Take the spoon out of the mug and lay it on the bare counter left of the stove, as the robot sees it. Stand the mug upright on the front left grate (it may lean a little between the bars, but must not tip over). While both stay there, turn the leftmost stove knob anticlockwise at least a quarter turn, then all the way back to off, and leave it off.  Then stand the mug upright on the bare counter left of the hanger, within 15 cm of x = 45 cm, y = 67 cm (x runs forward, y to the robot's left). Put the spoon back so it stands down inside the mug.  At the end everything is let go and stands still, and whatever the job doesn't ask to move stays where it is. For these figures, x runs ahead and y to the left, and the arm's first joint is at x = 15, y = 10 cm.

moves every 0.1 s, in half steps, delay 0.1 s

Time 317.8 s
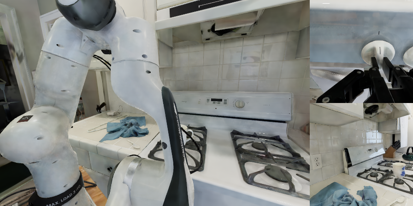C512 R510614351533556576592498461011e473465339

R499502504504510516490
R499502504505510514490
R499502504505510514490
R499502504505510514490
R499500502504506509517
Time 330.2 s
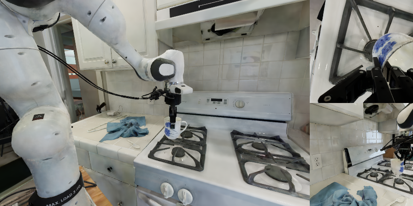C512 R521563395497600502513498599005e430449335

R411476544503466497496
R412482542503466497496
R412484542505468497496
R413484545505468497496
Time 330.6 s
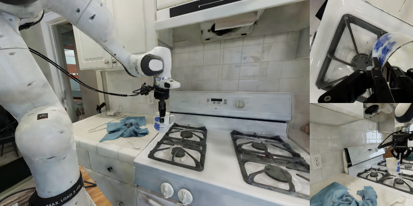C512 R507559405497600502495498600005e424449331

R413482545505466497495
R414482543505466497496
R414482543505468497496
R416484543505468497496
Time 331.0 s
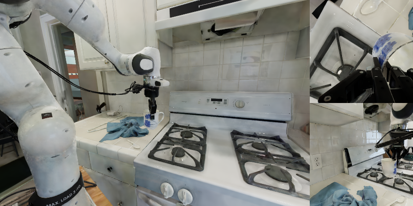C512 R496557412497600502482497598005e420449329

R416486543505470497496
R418488544505472497496
R417490546505472497496
R418492544505474497496
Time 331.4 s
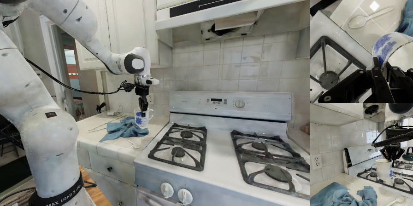C512 R484555419496600503468496595005e418449327

R418494544504474499496
R419494544502476499496
R421496545502476499495
R421494547503476497496
